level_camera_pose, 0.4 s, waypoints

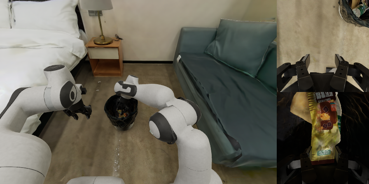R -137 770 577, -35 89 -30, 65 0 -76, 47. L -311 561 376, 0 100 1, 99 0 10, 55. Camera 980, 2 68 73, 100 -2 0
R466693394465589470565500424047 L422640344500600501599500510055

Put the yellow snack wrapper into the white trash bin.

R466694394464588470565500424071 L422640344500600501600500510055
